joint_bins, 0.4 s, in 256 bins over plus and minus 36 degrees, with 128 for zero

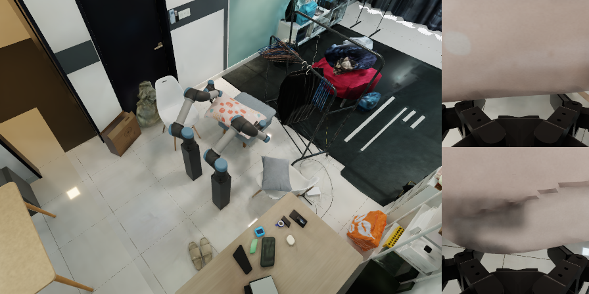R joints -179 -33 83 -151 -72 -100, 743 -29 476, 16 32 -93, 96 18 23, 82. L joints -156 -26 58 -120 -99 -260, 694 669 497, 4 -16 -99, -97 -25 0, 85. Camera -817 -1176 2728, 39 45 -80, 75 -66 0

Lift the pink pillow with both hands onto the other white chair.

128 124 131 129 128 128 247 129 125 131 129 128 129 254
